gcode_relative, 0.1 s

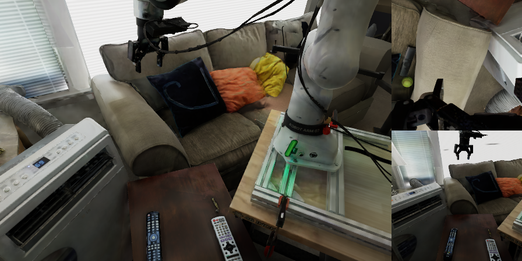R 526 103 439, 11 5 -99, 27 96 8, 89. Camera 39 697 765, 36 -69 -63, -89 -46 0

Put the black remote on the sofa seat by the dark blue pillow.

G91 G1 X-4.5 Y33.1 Z-25.2 A-0.1 B0.5 C-2.3 S88.6
